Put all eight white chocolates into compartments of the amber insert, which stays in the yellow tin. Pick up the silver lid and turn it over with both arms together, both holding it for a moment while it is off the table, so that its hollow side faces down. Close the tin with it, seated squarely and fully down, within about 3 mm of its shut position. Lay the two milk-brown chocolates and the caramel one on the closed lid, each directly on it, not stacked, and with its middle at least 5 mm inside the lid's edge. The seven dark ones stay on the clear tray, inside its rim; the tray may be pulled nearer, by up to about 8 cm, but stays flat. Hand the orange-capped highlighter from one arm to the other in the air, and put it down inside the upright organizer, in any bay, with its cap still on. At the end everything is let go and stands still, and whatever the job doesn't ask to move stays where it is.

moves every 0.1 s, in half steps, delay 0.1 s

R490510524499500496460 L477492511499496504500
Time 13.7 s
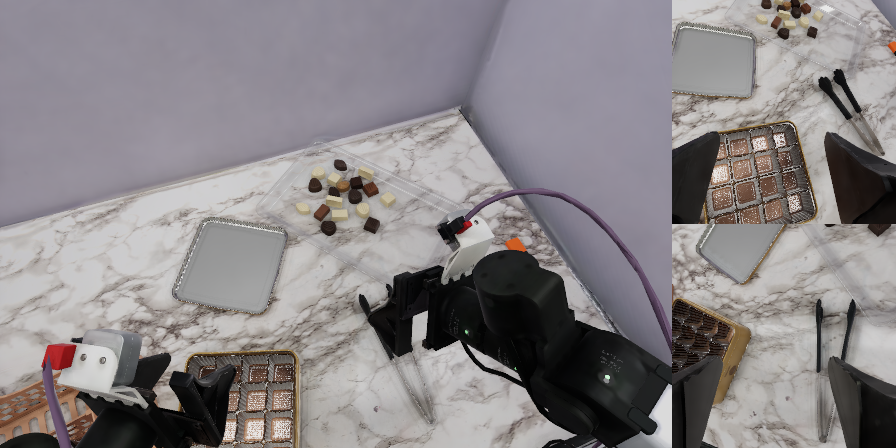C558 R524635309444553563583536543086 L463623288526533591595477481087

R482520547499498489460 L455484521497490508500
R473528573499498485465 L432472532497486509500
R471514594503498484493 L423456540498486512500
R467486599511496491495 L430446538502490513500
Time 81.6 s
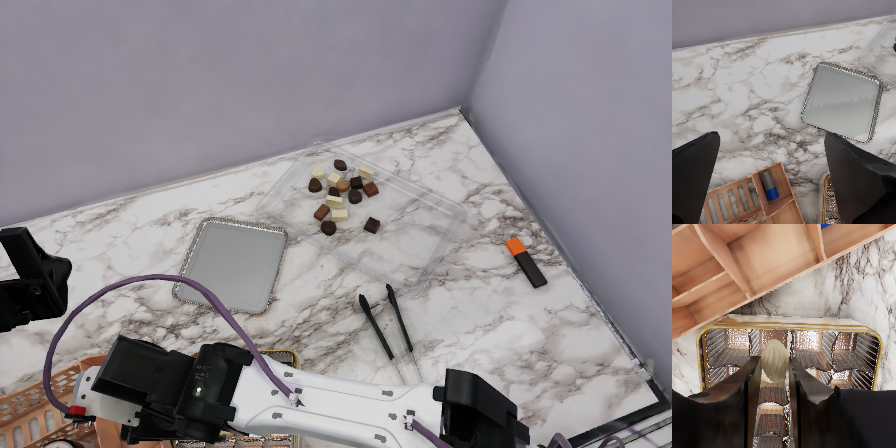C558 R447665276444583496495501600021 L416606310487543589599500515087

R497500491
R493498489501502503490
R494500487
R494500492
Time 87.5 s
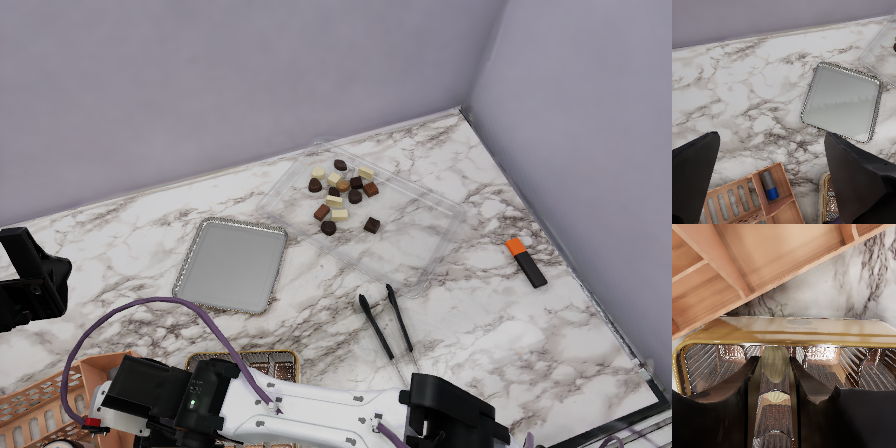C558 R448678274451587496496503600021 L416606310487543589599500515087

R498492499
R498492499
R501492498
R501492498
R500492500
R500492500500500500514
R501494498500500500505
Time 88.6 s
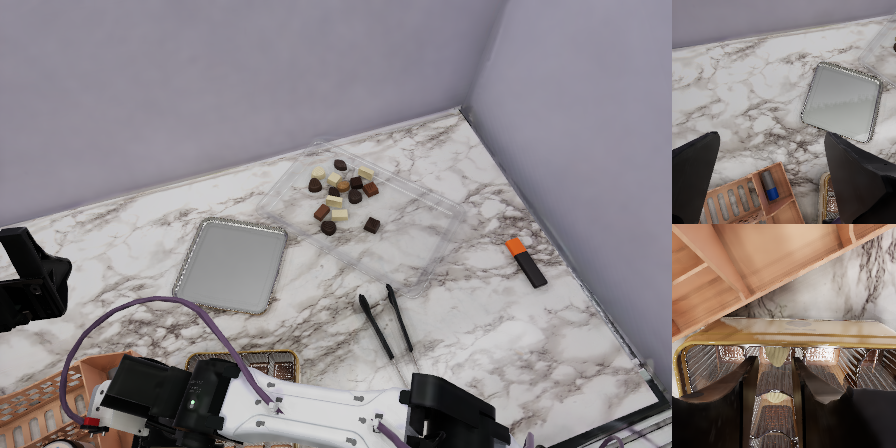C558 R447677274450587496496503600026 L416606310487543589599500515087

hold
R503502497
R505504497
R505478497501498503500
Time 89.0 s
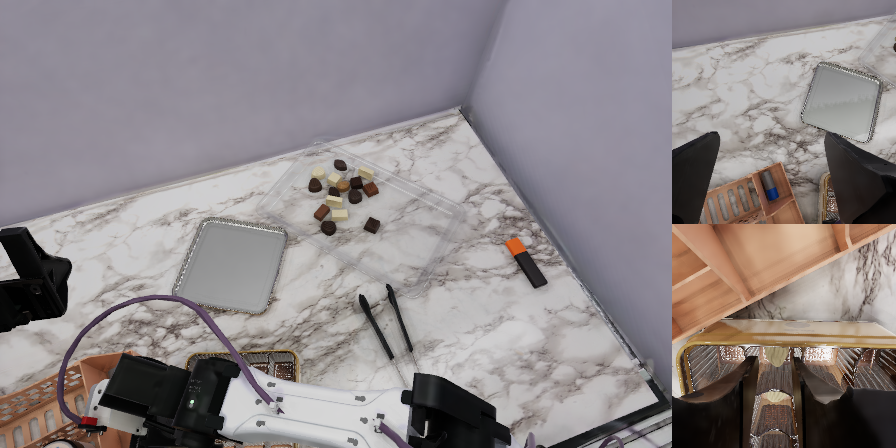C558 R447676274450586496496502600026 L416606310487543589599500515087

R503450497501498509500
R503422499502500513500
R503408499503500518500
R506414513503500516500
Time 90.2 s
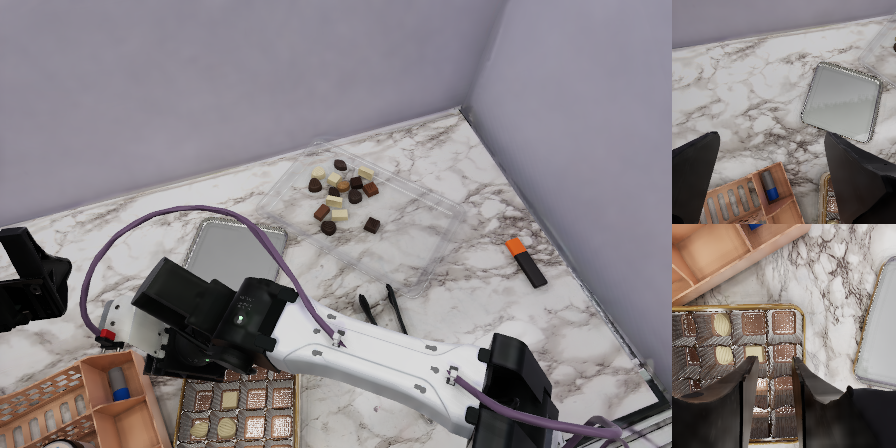C558 R452654295437578500500500600026 L416606310487543589599500515087

R512516553494492504500
R513516557496492505500
R519520570494492504500
R516526558495494503500
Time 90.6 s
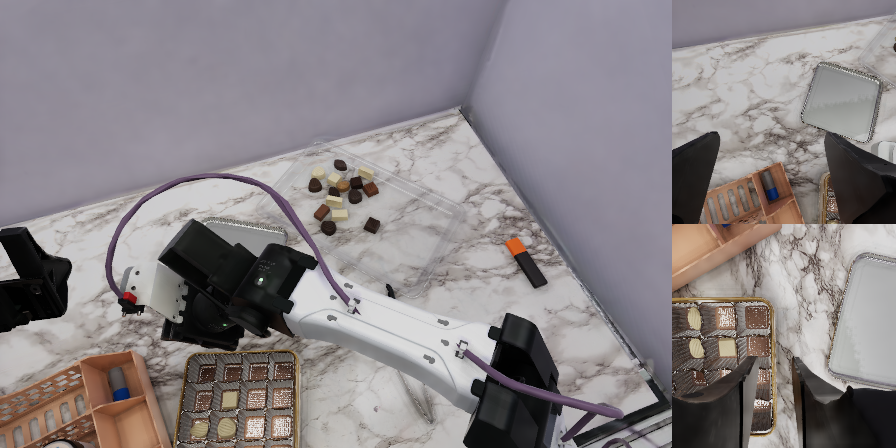C558 R455653304434575500499500600026 L416606310487543589599500515087

R521534562493494502500
R523544558492492499500
R527548566491490501500
R519550551492492499500
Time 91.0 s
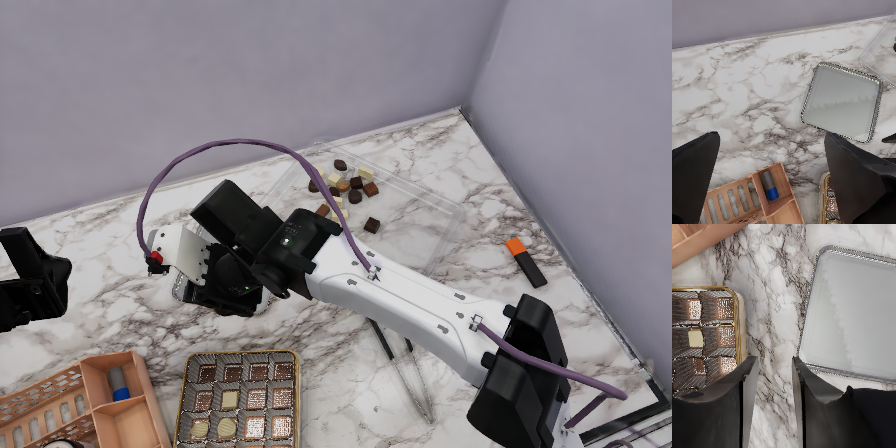C558 R459650314432573501500499600026 L416606310487543589599500515087

R526560555491492497500
R528568554491492497500
R532570561490492499500
R524568548488492498500
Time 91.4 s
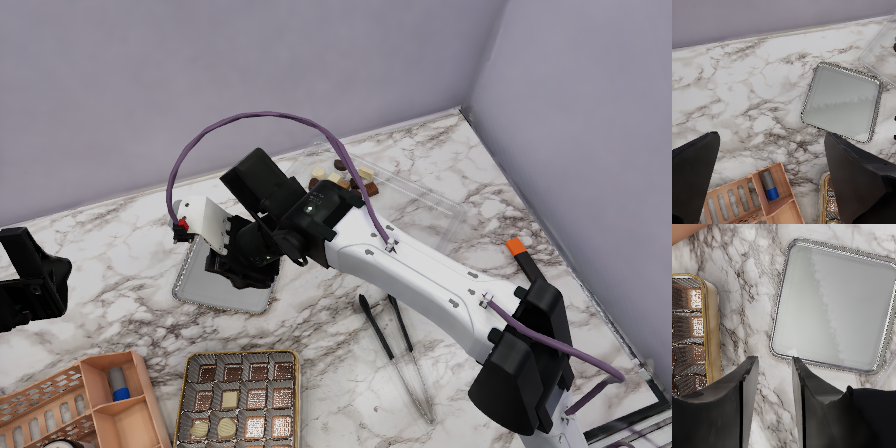C558 R465649326429571502500498600026 L416606310487543589599500515087

R530568554490494499500
R531568553490492499500
R538568557489490501500
R529566546488492498500
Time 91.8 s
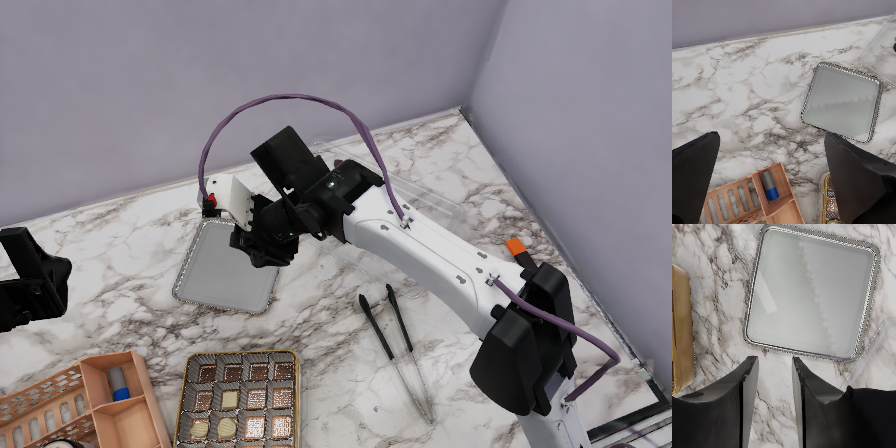C558 R471650336428569502501497600026 L416606310487543589599500515087

R535568547489492501500
R537570546489492501500
R546570551489490503500
R535572539487492500500
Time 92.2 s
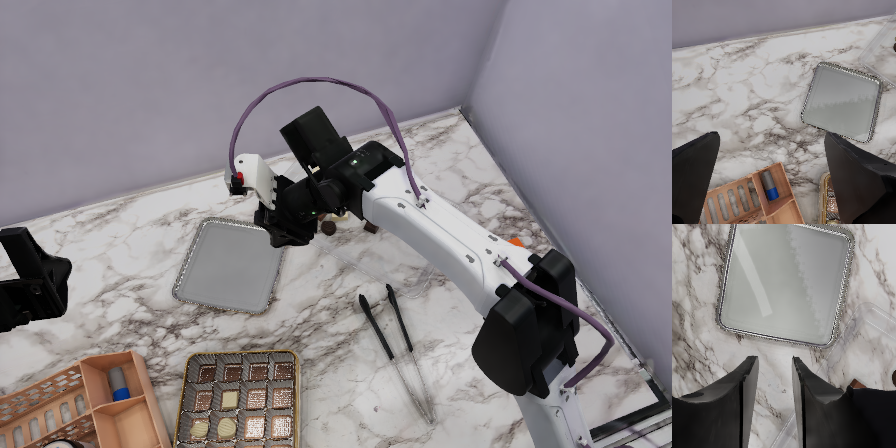C558 R476651344426568503501496600026 L416606310487543589599500515087

R542574544487492500500
R544572540487492502500
R550570546488490504500
R537568534489492503500
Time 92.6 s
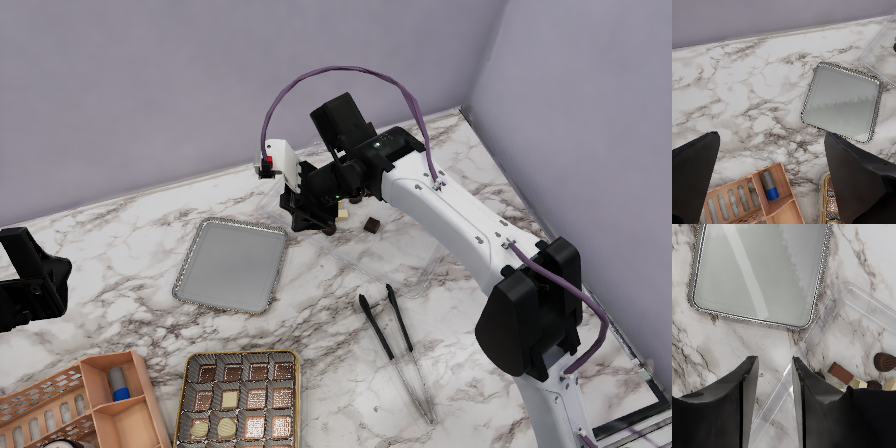C558 R485653353425566504501496600026 L416606310487543589599500515087

R544570538489492503500
R546572534489492503500
R554572541488490504500
R543572529486492504500
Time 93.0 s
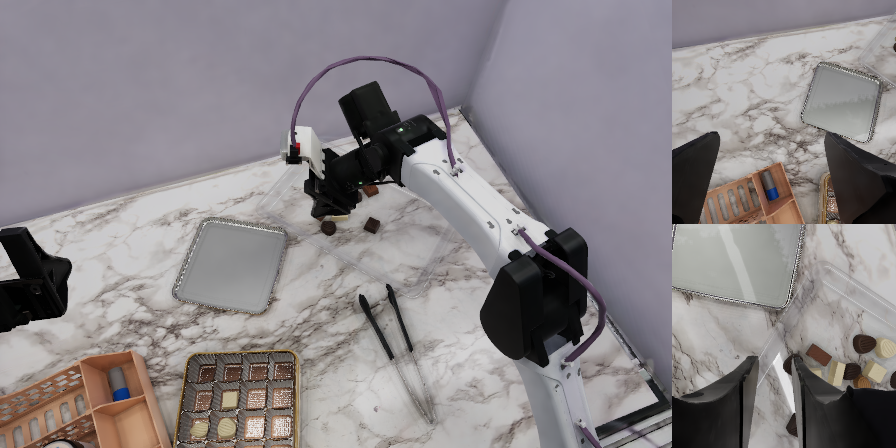C558 R493654361424564505501494600026 L416606310487543589599500515087

R551572532486494504500
R554572528486492504500
R557570532487490506500
R543570523487492506500
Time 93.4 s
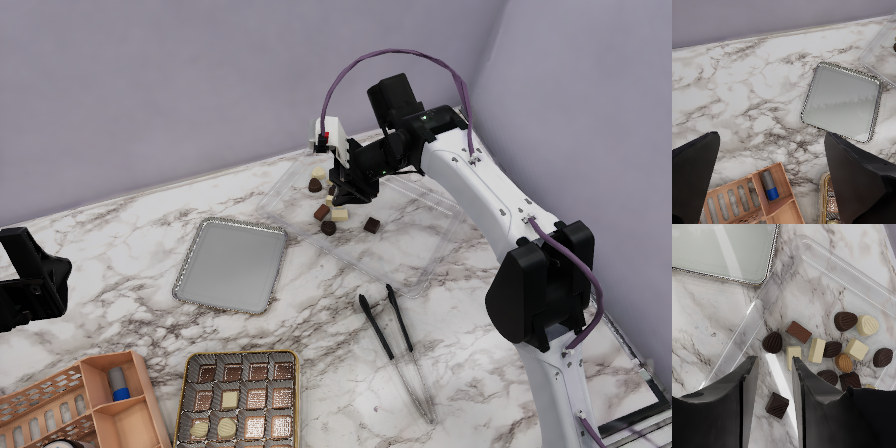C558 R502656369423563506501492600026 L416606310487543589599500515087

R544586519484492505500
R537594510482492504500
R530600510480492504500
R528598505480492504500
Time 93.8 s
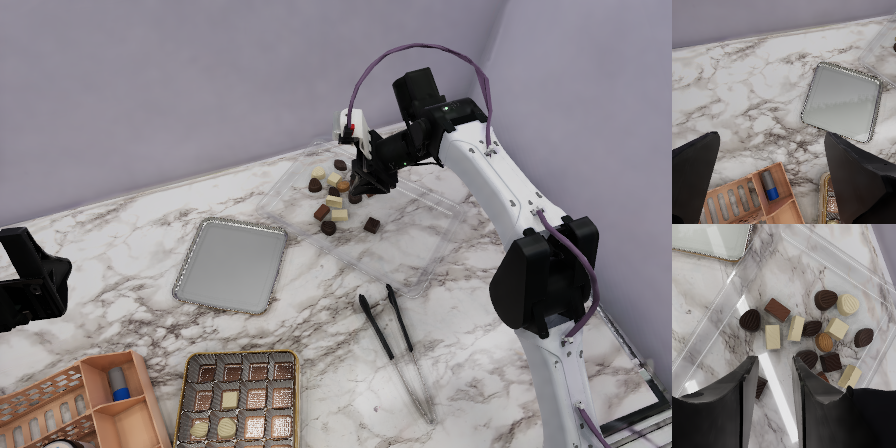C558 R510658375422562507501490600026 L416606310487543589599500515087

R517594499480494504500
R505586491480494504500
R492582487480494504500
R488584485480494502500
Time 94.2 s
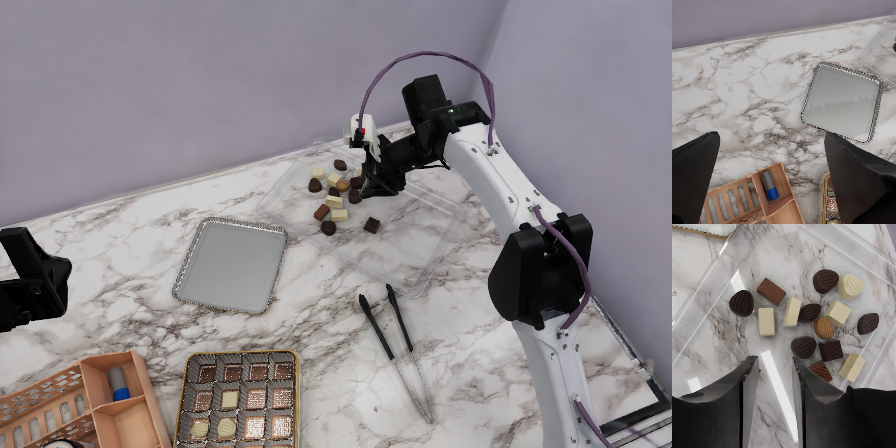C558 R514664378422562506501492600026 L416606310487543589599500515087

R489584484480494502500
R489582484480494502500
R489580484480494502500
R487580483480494502500
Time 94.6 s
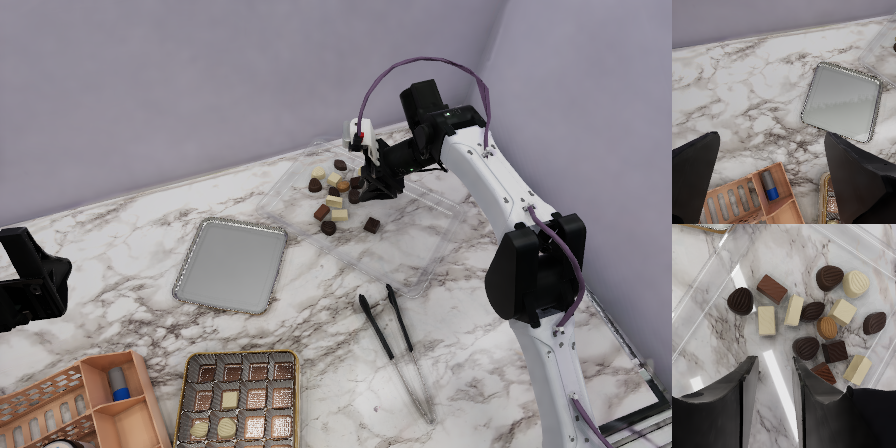C558 R514667378422562505501493600026 L416606310487543589599500515087

R489576482480494502500
R490570480480496502500
R492564480482496503500
R490562480482496503500
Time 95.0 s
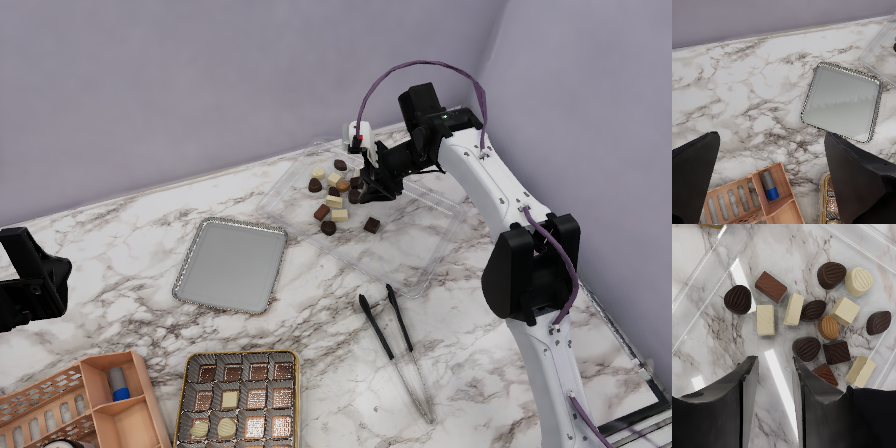C558 R514669378422563504501494600026 L416606310487543589599500515087

R490562480482496503500
R490562480482496503500
R494560481482496503500
R497550484485498501500
R497530489489498501500
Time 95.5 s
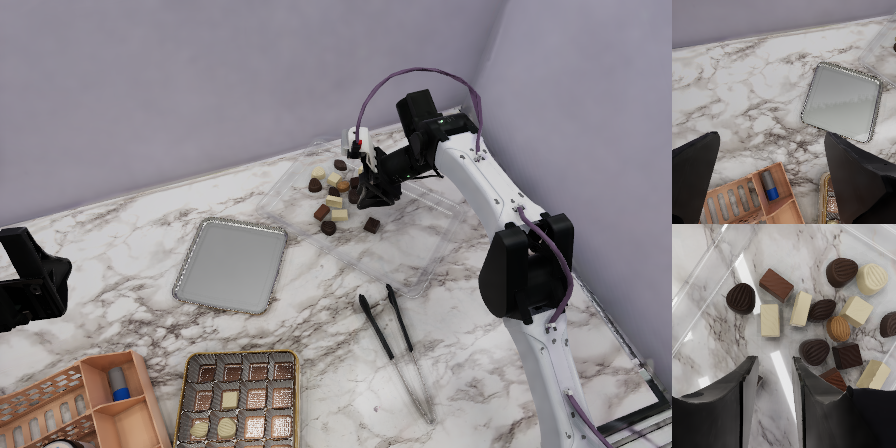C558 R513674377422562501500499600026 L416606310487543589599500515087

R499508491
R499494496
R500488500
R499488502
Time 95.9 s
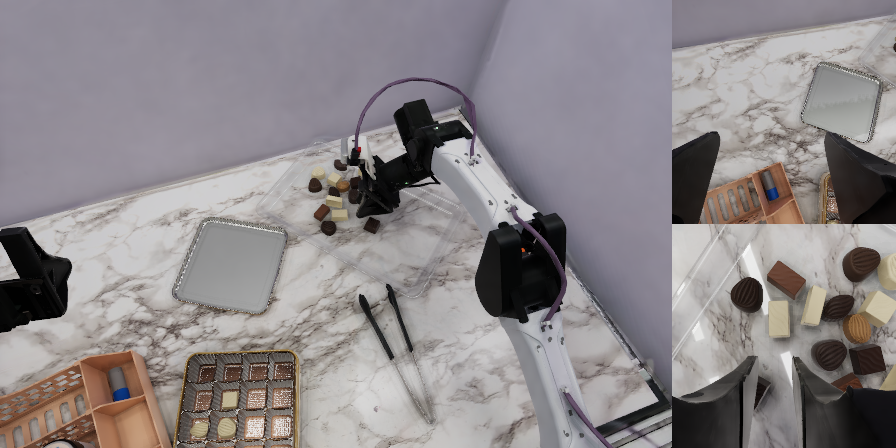C558 R513678376422562497499503600026 L416606310487543589599500515087

R499488502
R501488504
R500490506
R500490506
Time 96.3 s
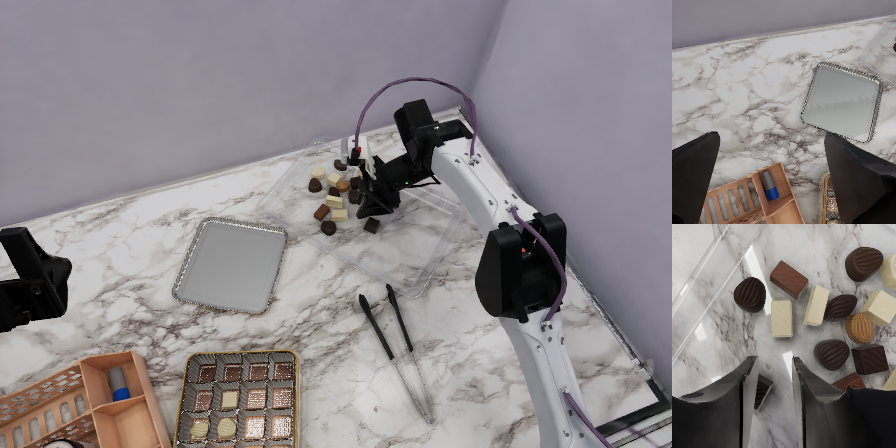C558 R513678375422562497499504600026 L416606310487543589599500515087

R499494504
hold
R501504498
R501504498
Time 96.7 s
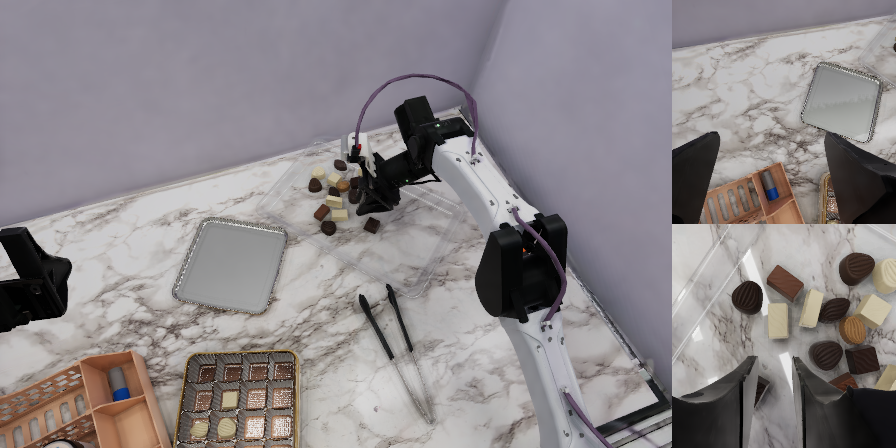C558 R513676376421562498499502600026 L416606310487543589599500515087

R502504501
R501504498
R500504500
R501504498
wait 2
R501496503
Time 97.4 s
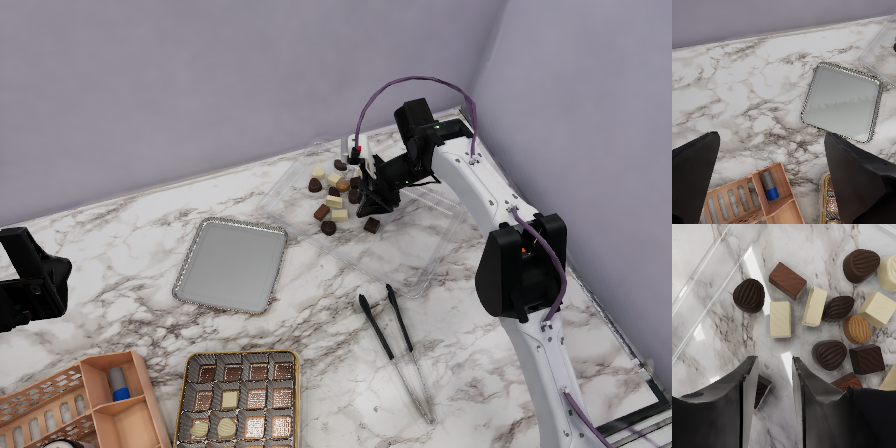C558 R513678376422562497499504600026 L416606310487543589599500515087

R501492504
R501492504
R499492504
R489506503501500503504
R478516503
R477518501
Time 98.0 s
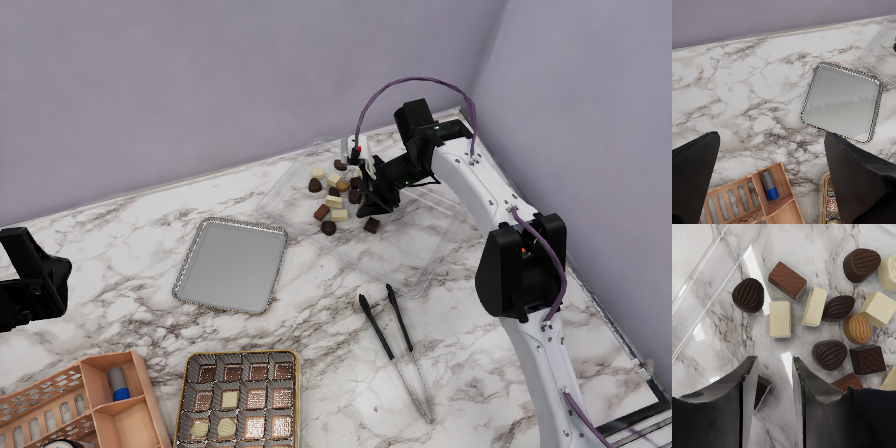C558 R513678376422562497499503600026 L416606310487543589599500515087

R472526495497500503500
R471532492493500502500
R473532493491500501500
R478528495491502501500
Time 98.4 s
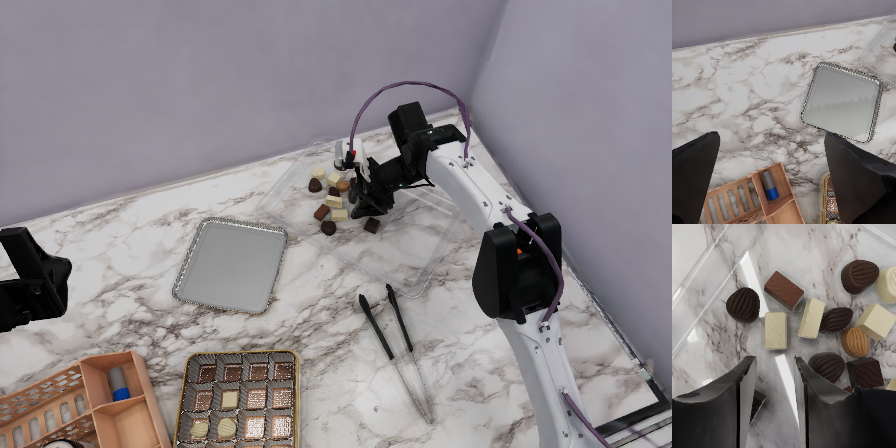C558 R510679376421561498498500600029 L416606310487543589599500515087

R482532496491502501500
R487534496491502501500
R489532496491502501500
R489532494489502501500
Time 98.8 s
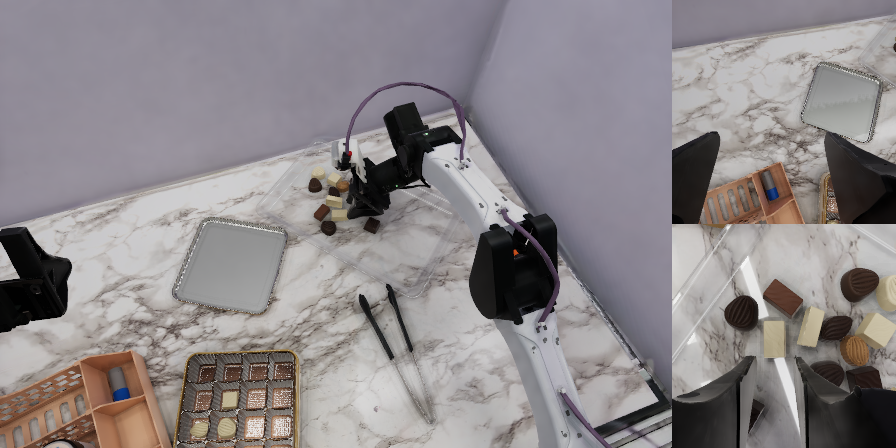C558 R508680377421561498498499600029 L416606310487543589599500515087

R486534491489502501500
R482532492489502501500
R477526492491502501500
R475526492491502501500
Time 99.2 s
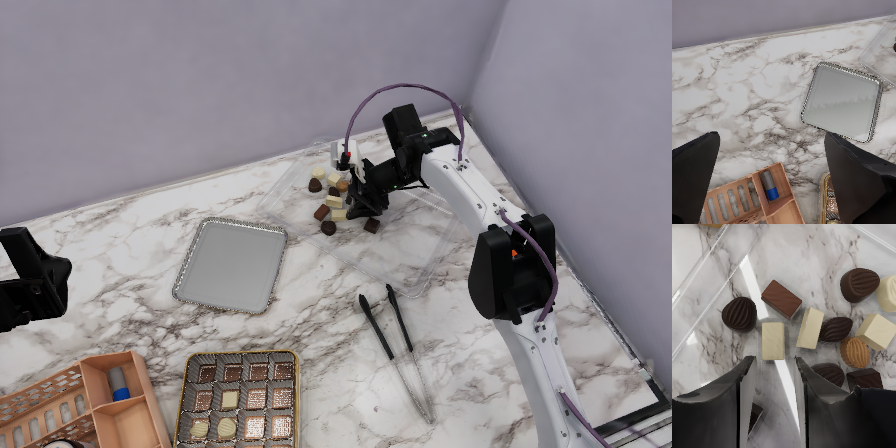C558 R508681377420561498498500600029 L416606310487543589599500515087

R481526494491502501500
R487528494492502499500
R492528493492502499500
R494528494492502499500
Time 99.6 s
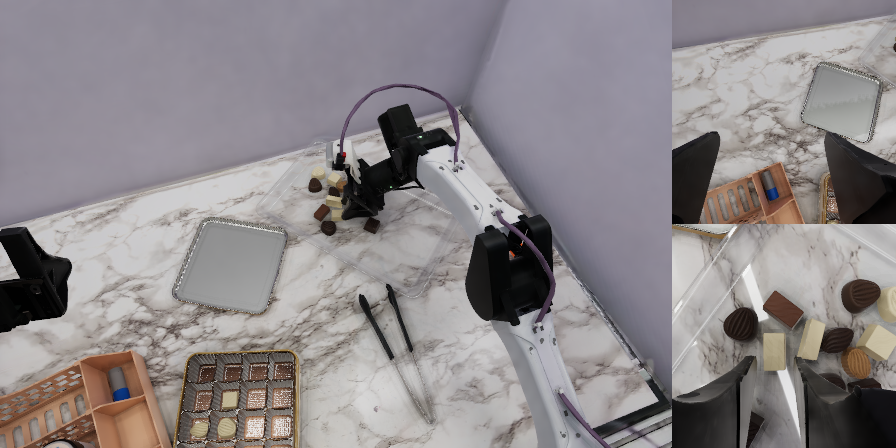C558 R506680377420560498498500600029 L416606310487543589599500515087

R494530494492502499500
R494530492490502499500
R497530491490502499500
R497526491492500499500
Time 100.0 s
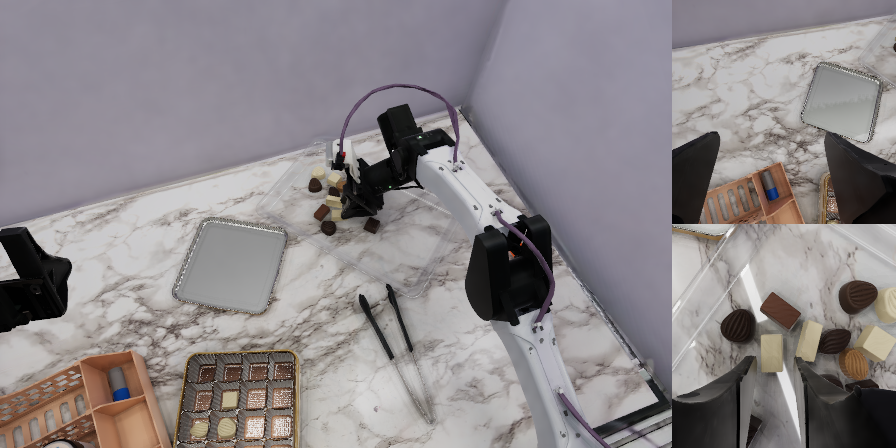C558 R505681377420560499498500600029 L416606310487543589599500515087

R497514495
hold
R500496500
R500494500
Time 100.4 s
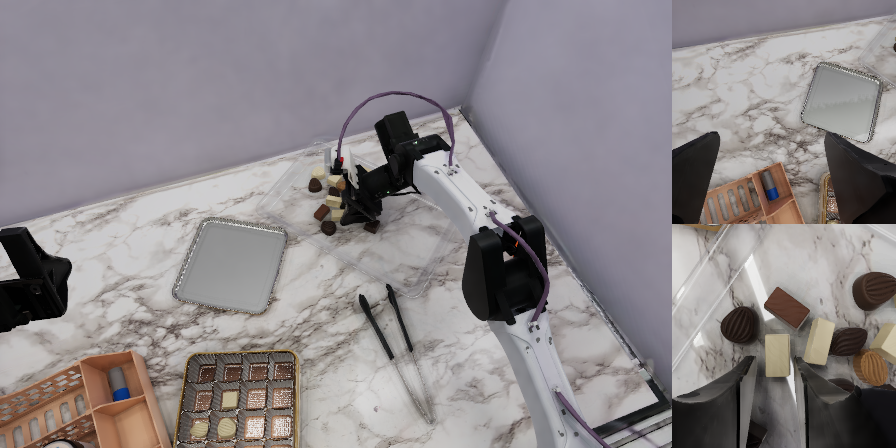C558 R505685376420561497499503600029 L416606310487543589599500515087

R500494500
R500494500
R500494500
R500494500
R500496500
R500496500
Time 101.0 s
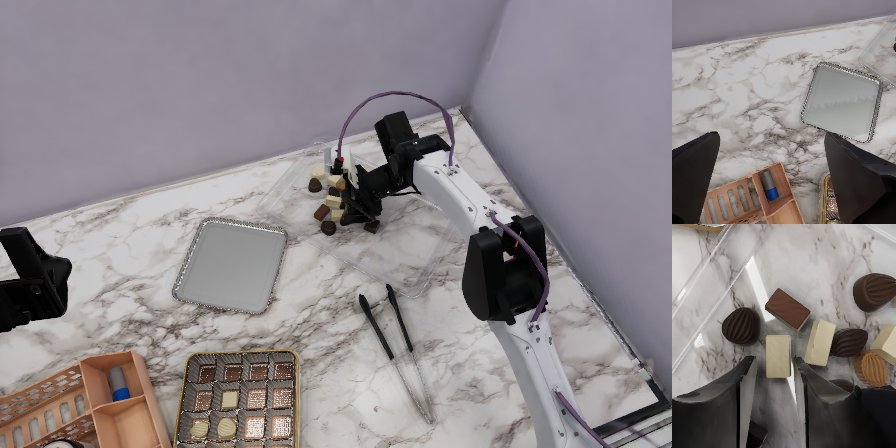C558 R505684376420560497498504600029 L416606310487543589599500515087

R500496500
R500496500
R501496503
R501494503
R501494503
R501494503
R499494502
R499494502500500500479
R499494502500500500479
